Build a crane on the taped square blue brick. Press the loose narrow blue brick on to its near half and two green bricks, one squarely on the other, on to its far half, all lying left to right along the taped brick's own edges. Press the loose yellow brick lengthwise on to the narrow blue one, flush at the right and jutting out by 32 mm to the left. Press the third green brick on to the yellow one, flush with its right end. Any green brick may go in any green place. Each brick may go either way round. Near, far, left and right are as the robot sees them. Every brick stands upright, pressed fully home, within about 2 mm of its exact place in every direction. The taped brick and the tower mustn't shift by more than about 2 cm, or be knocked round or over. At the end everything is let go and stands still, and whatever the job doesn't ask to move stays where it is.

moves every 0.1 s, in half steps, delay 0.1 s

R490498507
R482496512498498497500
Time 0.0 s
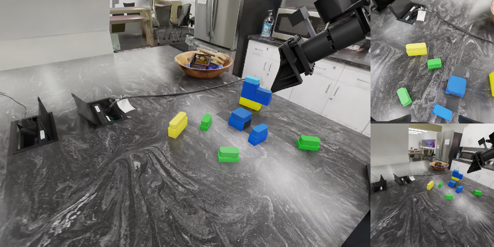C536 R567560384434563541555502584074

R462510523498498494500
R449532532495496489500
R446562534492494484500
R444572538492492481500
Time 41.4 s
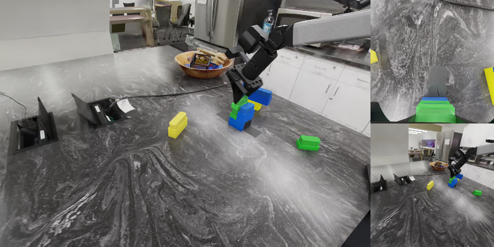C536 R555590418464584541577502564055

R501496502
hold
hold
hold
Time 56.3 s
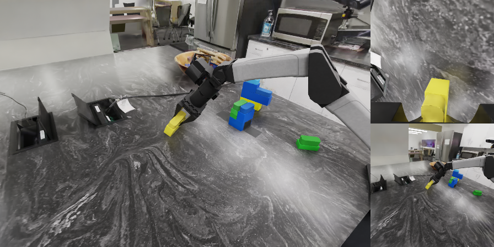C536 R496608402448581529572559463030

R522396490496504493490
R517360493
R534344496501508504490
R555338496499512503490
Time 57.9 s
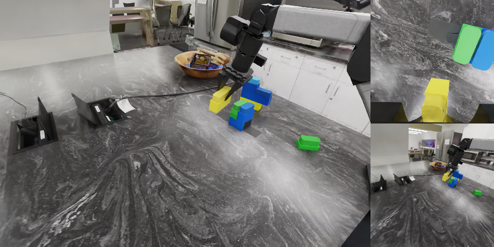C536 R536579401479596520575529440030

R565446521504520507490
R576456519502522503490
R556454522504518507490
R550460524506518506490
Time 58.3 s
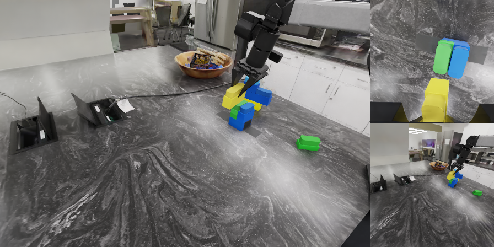C536 R547577402483597520571526434030

R542468520506516506490
R541476518506516506490
R535474523507516507490
R523468528509514510490
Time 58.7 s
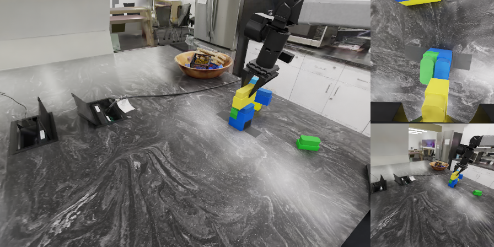C536 R555578402488598518567521429030

R509468528513512513490
R501470526513510513490
R497474524513508513490
R495474525512508514490
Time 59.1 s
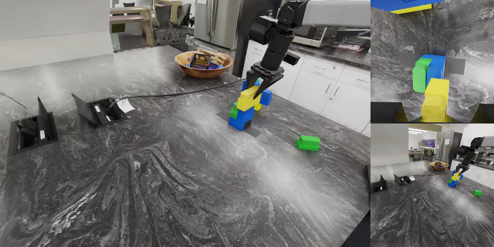C536 R559580402490598518565520427030

R496476527512508514490
R495472528513508513490
R492464527514506514490
R491460526514506514490
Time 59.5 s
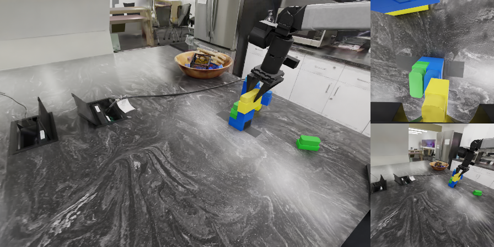C536 R560582403490598517565519426030

R490458524514506514490
R491458523512506514490
R493458522512506514490
R493458522512506514490
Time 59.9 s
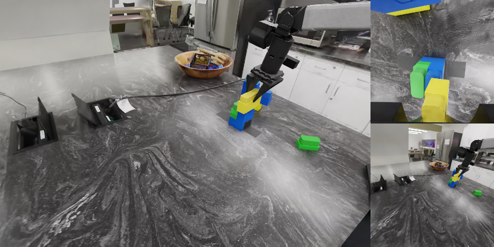C536 R560582403490598518564521426030

R492462520511504512490
R492472513508504509490
R491484508505502504490
R493494504
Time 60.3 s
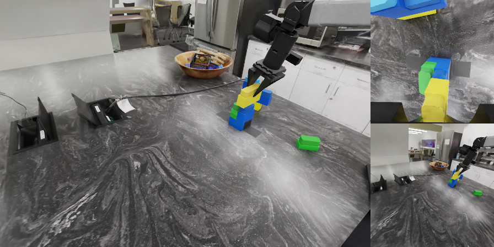C536 R559578405486596523561527426030

R495496503
hold
hold
hold
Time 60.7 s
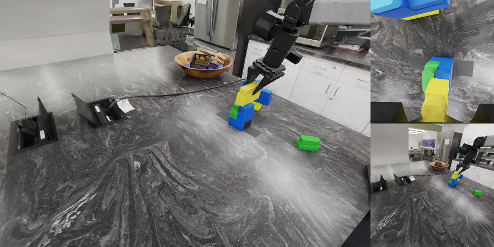C536 R559577406484596524560529426030

R500504500
R502504499
R502506499
R503508498
R503508498
R503508498
R502508496
R502508496
R502508496
R503508498
R503508498
R501518497495500496490
R499532496493498493490
R501542497490500492490
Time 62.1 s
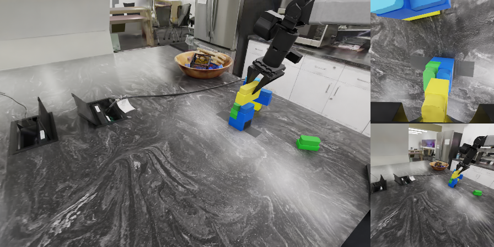C536 R559577406485596524560528426030

R501544497490500492490
R501542497490500492490
R501542497490500492490
R501532497494500494490
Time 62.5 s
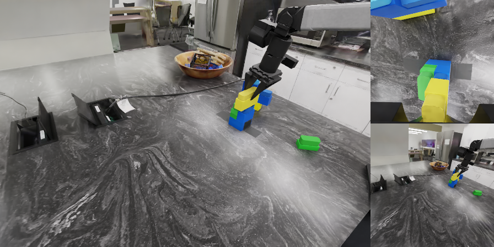C536 R558583406489597520562523424030

R501530497494500494490
R501524497495500496490
R501528497494500494490
R501530497494500494490
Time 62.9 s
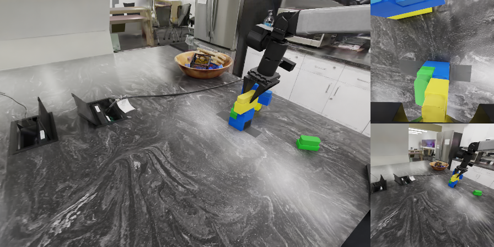C536 R558586407490598518562520424030

R505534497493500493490
R505536497493500493490
R506534494493500493490
R506532494497498495490
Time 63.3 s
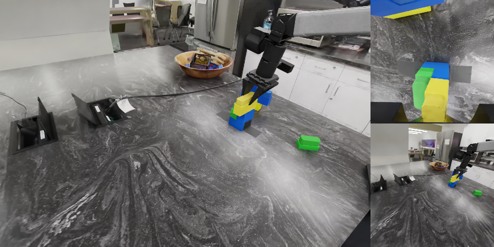C536 R558588407491598517562519424030

R506530494502498499490
R505524497
R505524497
R503524498
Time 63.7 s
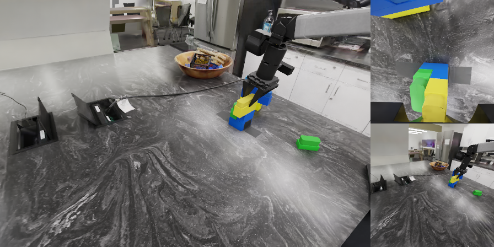C536 R558589406491598518562520424029

R503524498
R503524498
R503524498
R503524498
R503524498
R502510499500498500490
R500496500501500502490
R500494500501500502529
R500494500501500502529
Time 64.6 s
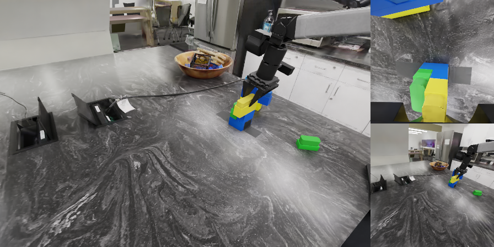C536 R559589406491598518562520424030

R500482500505500504525
R500470500506500506500
R502454499510500508500
R502438499513500513500
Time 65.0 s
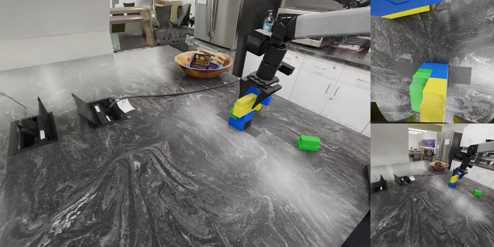C536 R559589406491598518562520424058

R503420498517500515500
R504410495518500517500
R506412494518500517500
R507416493516500516500
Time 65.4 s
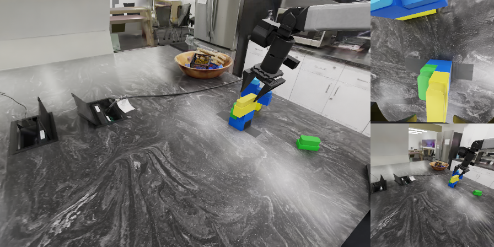C536 R559581406486596524561528425057

R533442480516492506517
R559466470517486496517
R567484464515482490510
R570502467515476487500
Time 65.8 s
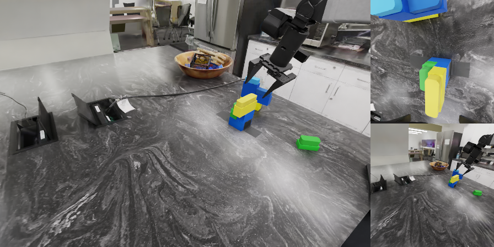C536 R564575402483594528562532429075

R571514476518474483500
R564520481518474483500
R564520481519472482500
R562520485522468485500
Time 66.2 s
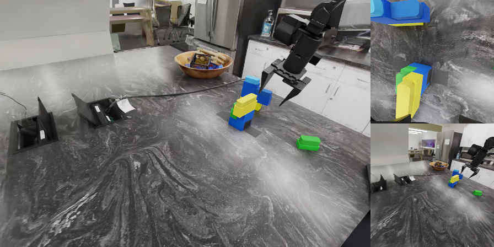C536 R575579396490595530573527437075

R551512490521472488500
R555514489520470487500
R555516489520468484500
R548514492517472486500
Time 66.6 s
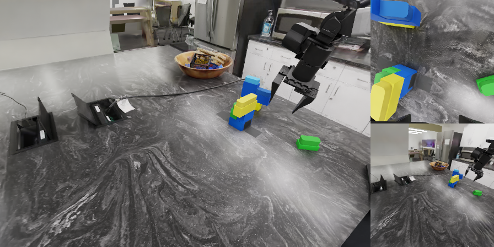C536 R584584392494594533583523449075

R553518489516472484500
R555520489518470483500
R551518490516474484500
R556520486515472483500
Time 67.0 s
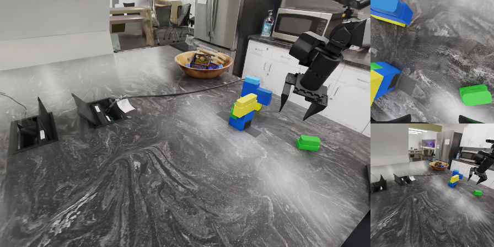C536 R593589388499593536591516462075

R555522489515472483500
R557524488513474484500
R551524490512478485500
R539518498512480489500
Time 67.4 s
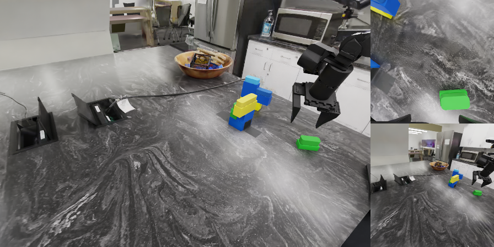C536 R602594384504592538596507473075

R532516500512484492500
R526512502511486495500
R518508505509488496500
R512506507511492498500
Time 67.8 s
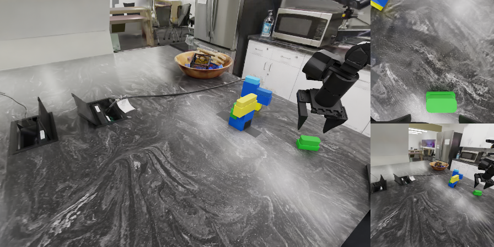C536 R608598382507592540598501480075

R510508508509494499500
R509508506508496502500
R509508506508496502500
R507508507508496502500
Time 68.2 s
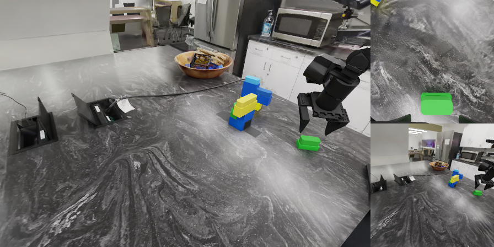C536 R610600381508591540598499483075

R504504507508496502500
R501500509507498503500
R499496510508498504500
R498494511508498504500
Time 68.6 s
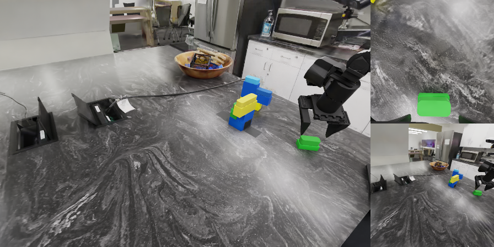C536 R611602381508591541599499483075

R498496508508498504500
R498496508507498503500
R499496506
R499498506
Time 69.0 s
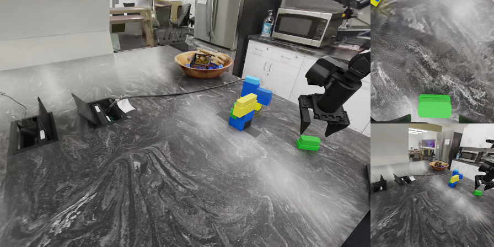C536 R610601382507590543599500484075

hold
hold
hold
hold
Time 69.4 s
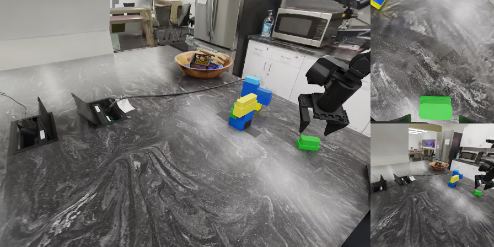C536 R610601382506590544599501484075

R503512501500504500500
R505522504
R504520502
R501522504
R494520506
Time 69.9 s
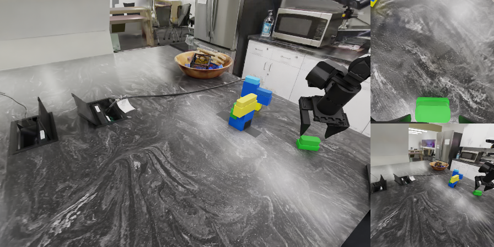C536 R611604382507590544599500483075

R495524503
R497520502
R497520502
R497520502
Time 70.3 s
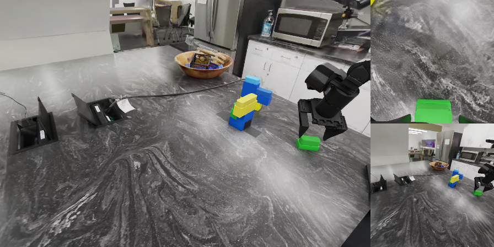C536 R611606382507589545599501483075

R497524502
R498524501
R498518501
R497510502
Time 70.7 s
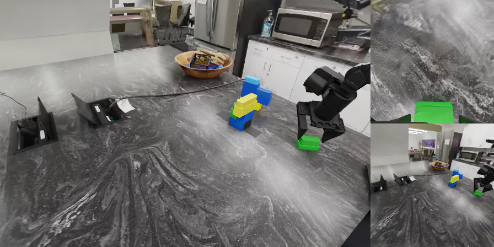C536 R611609383507589544599501483075

R497506502
R498506501
R499506498
R499508498
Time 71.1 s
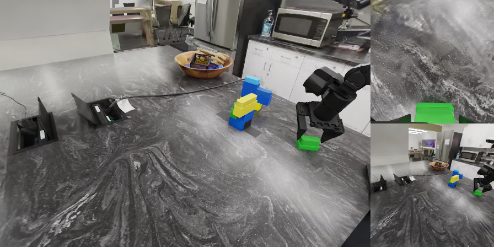C536 R611609383506589545599502483075

R499506498
hold
hold
hold
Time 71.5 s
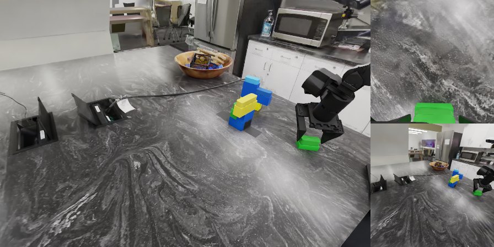C536 R611610383507590544599500483075

hold
R498498501500502500471
R498498501500502500471
R500498500500502500483
R500498500500502500490
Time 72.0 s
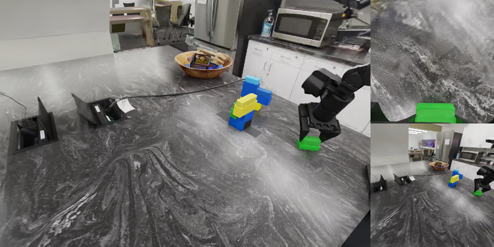C536 R611610383507590544598500482056

R500498500500502500491
R500498500500500500491
R498484501
R498470501
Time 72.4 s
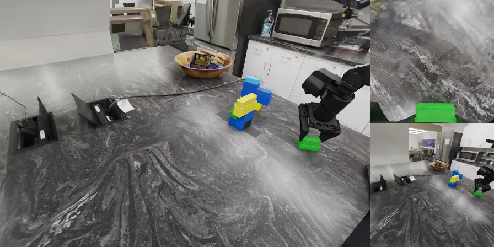C536 R611610383508590544598501482056

R482450510498490501490
R468436517499482503490
R444426528498466501490
R426428530496452501490
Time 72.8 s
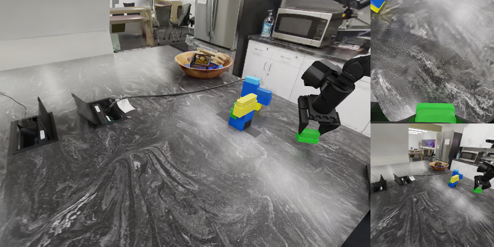C536 R608603386506589546599502484056

R414432529492444498490
R413436528492440498490
R413438525493438497490
R415438524494436499490
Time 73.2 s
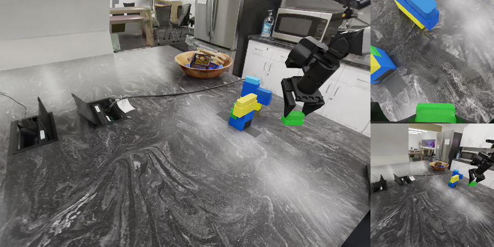C536 R594591395495588546600503506056

R415438524496434498490
R414436527498434497490
R410436527499434498490
R407436527501434497490
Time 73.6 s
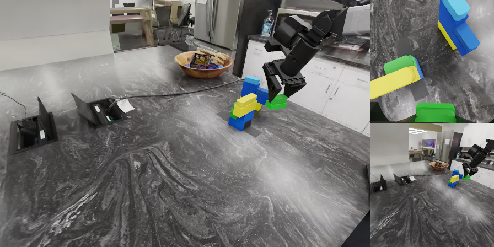C536 R580580404482587545594503533056

R421452519499444496490
R441472509497454495490
R460488498496464493490
R471498493493470493490
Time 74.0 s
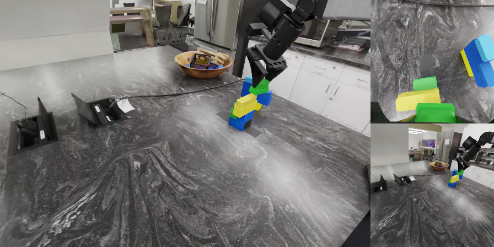C536 R566571412471585543585502553056

R474498493495474496490
R481498489496480498490
R485504488496482498490
R485510488496486498490
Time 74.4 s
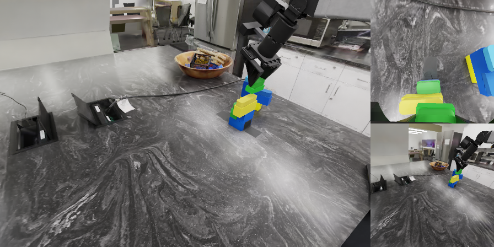C536 R563571413469586540580501559056

R482514491497486499490
R480516492497486499490
R479518495498486501490
R479518495498488501490
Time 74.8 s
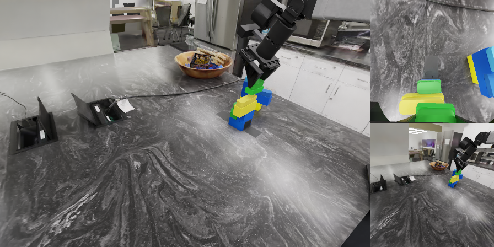C536 R563572413470587539579500561056

R481514496498488501490
R483514492497490502490
R484512491497490502490
R486510490497490502490
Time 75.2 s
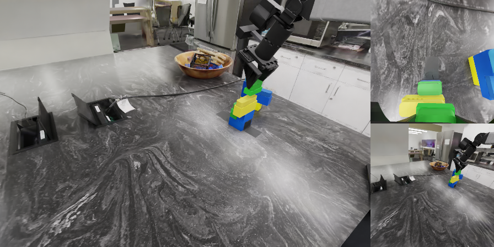C536 R562573413469587539578500562056

R487510492498490501490
R490510492498492501490
R494508494
R498506497
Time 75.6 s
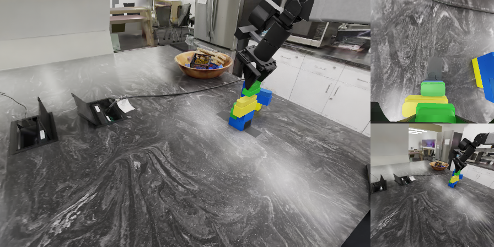C536 R561574413467587537576501565056

hold
hold
hold
hold
